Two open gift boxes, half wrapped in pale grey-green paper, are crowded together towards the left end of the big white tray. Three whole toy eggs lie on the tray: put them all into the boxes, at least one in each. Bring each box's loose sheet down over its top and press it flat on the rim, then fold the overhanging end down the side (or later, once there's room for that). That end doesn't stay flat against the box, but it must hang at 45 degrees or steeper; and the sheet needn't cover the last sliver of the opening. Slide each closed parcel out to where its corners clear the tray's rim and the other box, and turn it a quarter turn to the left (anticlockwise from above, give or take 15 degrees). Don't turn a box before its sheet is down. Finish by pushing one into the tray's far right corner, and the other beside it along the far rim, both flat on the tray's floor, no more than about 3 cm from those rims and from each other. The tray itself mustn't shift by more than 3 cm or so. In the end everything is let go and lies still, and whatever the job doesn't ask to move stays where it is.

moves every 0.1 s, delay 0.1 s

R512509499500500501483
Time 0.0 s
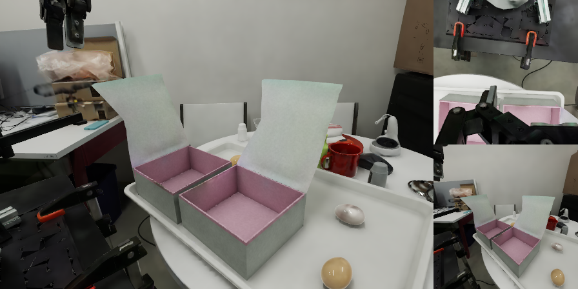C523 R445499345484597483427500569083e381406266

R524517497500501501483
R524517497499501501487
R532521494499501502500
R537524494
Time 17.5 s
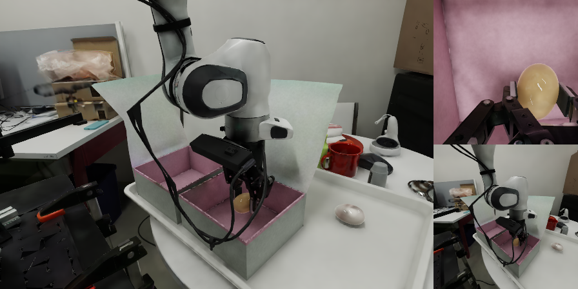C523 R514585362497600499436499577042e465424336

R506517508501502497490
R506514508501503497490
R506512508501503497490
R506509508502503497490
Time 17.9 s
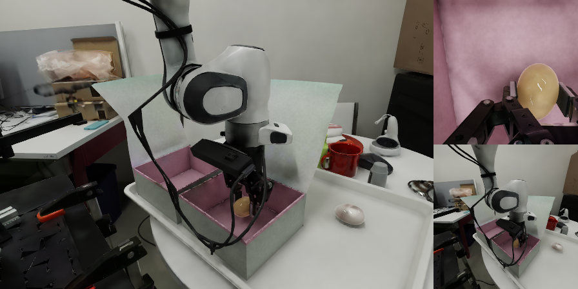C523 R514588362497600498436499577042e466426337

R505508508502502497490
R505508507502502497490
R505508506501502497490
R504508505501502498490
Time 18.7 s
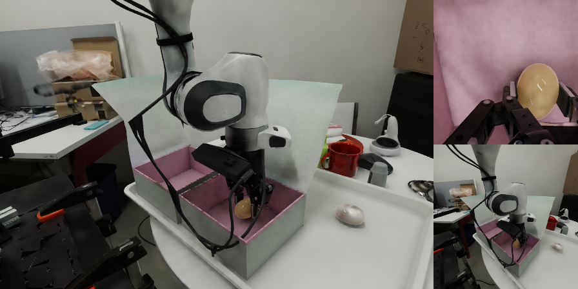C523 R516590364499600500438500578042e468428338

hold
R499498499
R499498499
R499498499
R499498499
R499498499
R498498500
R498498500
R499498499
R499498499
R499498499
R499498499
R499498499
R499498499
R499499499
R498499498
R498500498
hold
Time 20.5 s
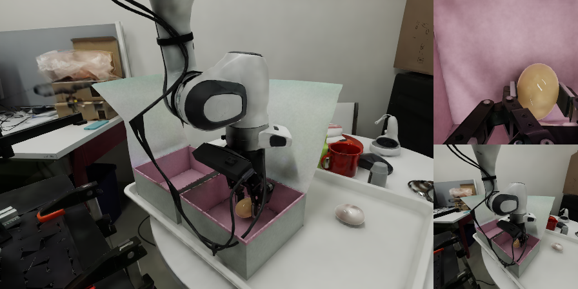C523 R516590364500600500438500578042e468428338

hold
hold
hold
hold
R501500500500500500524
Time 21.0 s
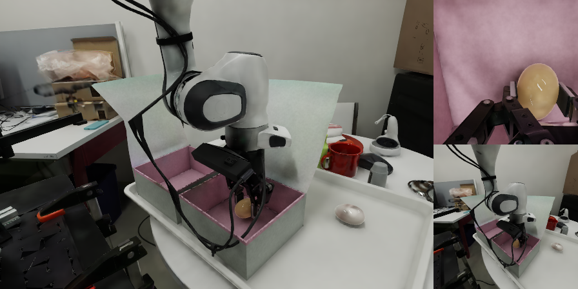C523 R516590364499600500438500578042e468428338

R501500500500500500524
R501500500500500500524
R500500500500500500517
R500500500500500500508
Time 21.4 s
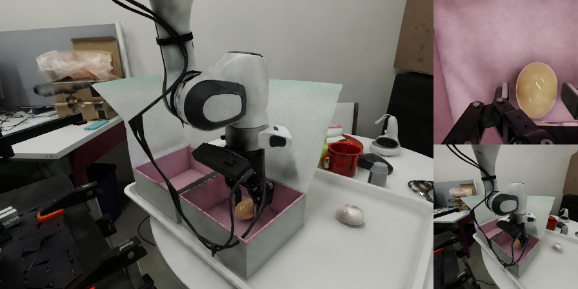C523 R516590364499600500438500578062e468428338

hold
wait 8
R502484499500499500500
R504468498500498500500
R515451490500491500500
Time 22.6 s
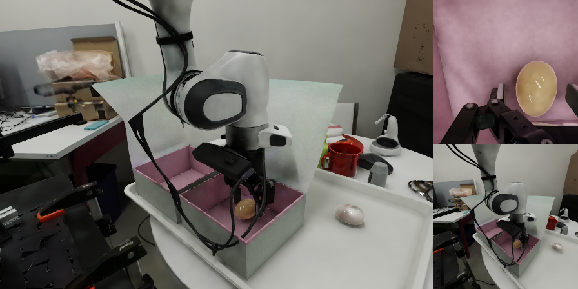C523 R516589364500600500437500578066e467427337

R524438481499485501500
R531444474499480501500
R534455471499478501500
R527471475500481502500
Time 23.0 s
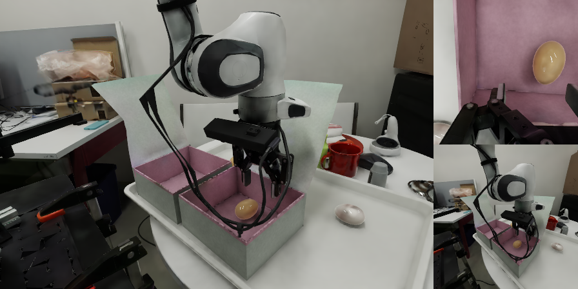C523 R524573360500600500427500569066e463418330

R528482479500479502500
R532488484500477502500
R528493490500481502500
R533494492501480502500
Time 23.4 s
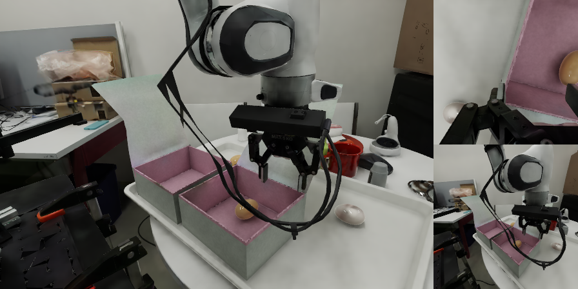C523 R533566351500600499415500553066e463414322

R538495493502478502500
R533497497502481502500
R539501498502480501500
R543505500502478501500
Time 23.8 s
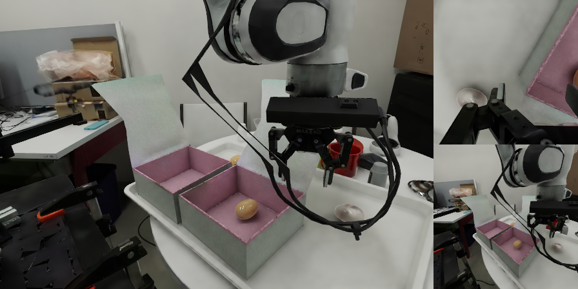C523 R542562347499600500406499535066e466415317

R537508503502482502500
R540512505502480502500
R542514507501477502500
R543518512502473502500
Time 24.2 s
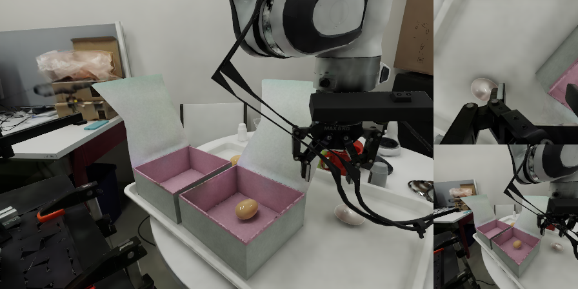C523 R551560344499600501401499517066e470418314

R543521516502472501500
R540525521502471501500
R536529524502471501500
R532533527503472502500
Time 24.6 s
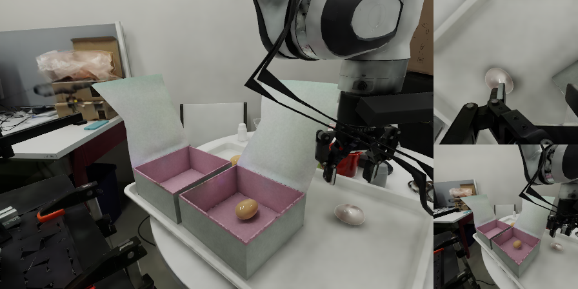C523 R562562345498600500401499489066e476424313

R528534528503475502500
R524532525503479501500
R519531522502485501500
R514528518502489501500
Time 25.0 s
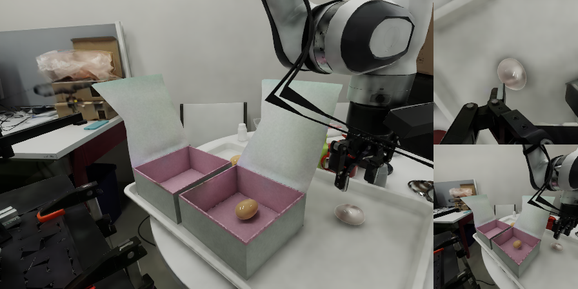C523 R568568350498600501406498466066e481433314

R511526516502491501500
R509523515502493501500
R508522514502494501500
R507521514502495501500
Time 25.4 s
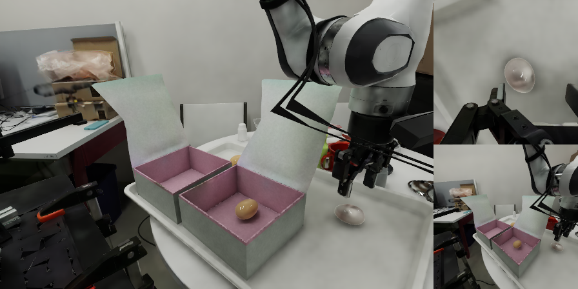C523 R570573352498600501409498459066e484437314

R506521514502495501500
R506520513502495501500
R505517512502496501500
R504515511501497501500
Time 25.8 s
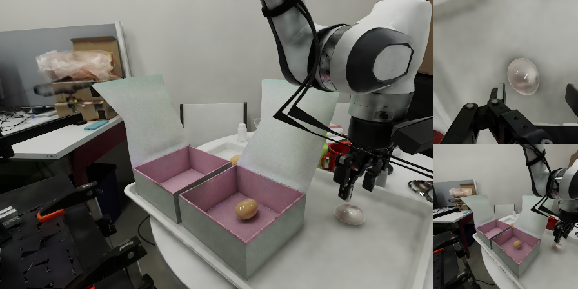C523 R571575353498600501410498456066e485440315

R504513511501497501500
R503512511
R503511511
R502511511
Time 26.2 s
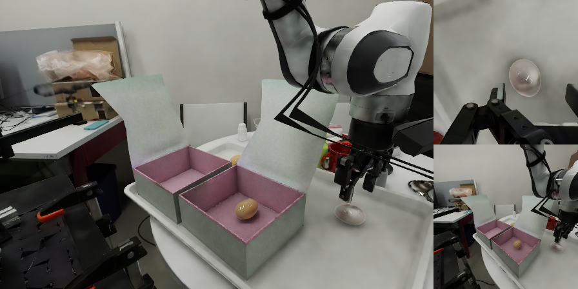C523 R571576353498600501411498455066e486441315

R502511509
R502508507
R502505504
R501501502
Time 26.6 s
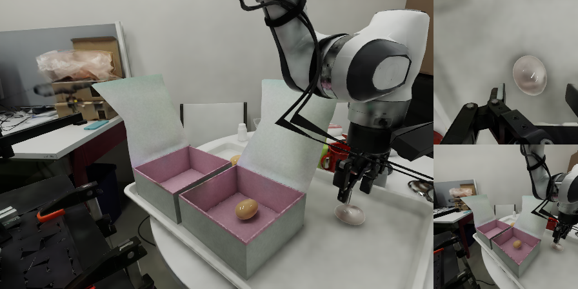C523 R572579355497600502411498454066e487444315

hold
R499497500
R498497500
R498498500
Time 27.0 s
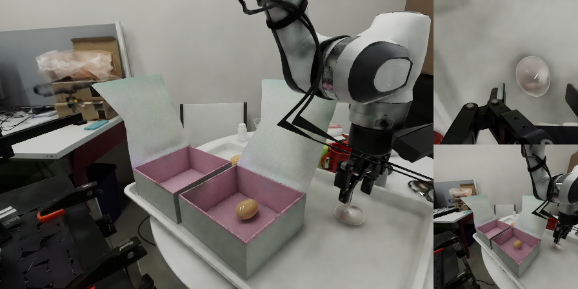C523 R572579356497600502412498453066e487445315

R498498500
R498498500
R498498499
R498498499
R498498499
R498498499
R498498499
R498498499
R498499499
R498499499
R498500499
R498500499
hold
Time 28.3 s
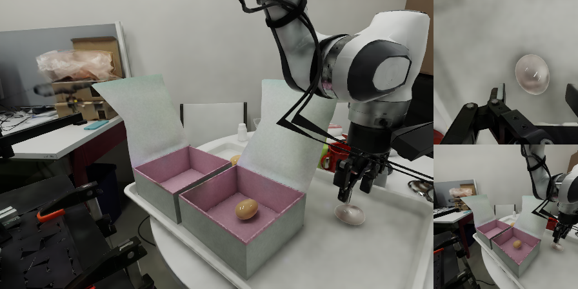C523 R572579356497600502412498453066e487444315

hold
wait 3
R500510500
R500518500
R500524501
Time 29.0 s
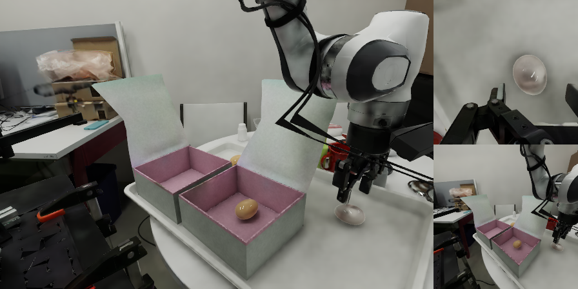C523 R571579355496600501412497453066e487444316

R502522502
R504523504
R507522504
R508521505
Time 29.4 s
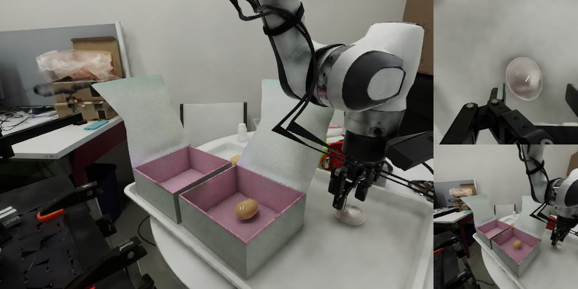C523 R569583355495600501412496453066e487446316

R509521505502500498500
R510520505502500498500
R511520505502500498500
R512520505502500498500
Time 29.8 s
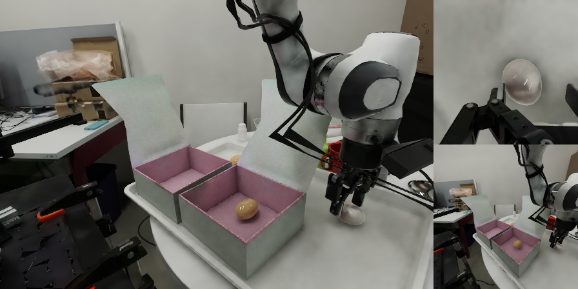C523 R568586355494600501412495453066e488447316

R512518505502500498500
R512515505502500497500
R512512505502500497500
R512511505502500497500
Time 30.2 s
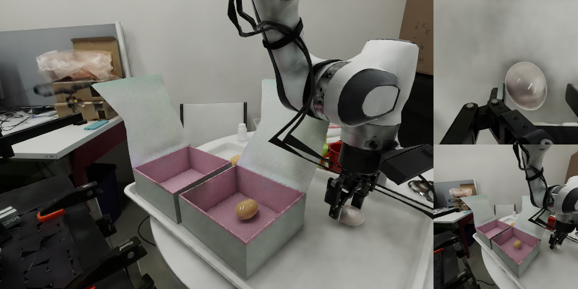C523 R568589355494600501412495454066e488449316

R512510505502500498500
R511510505
R510509505
R507507504
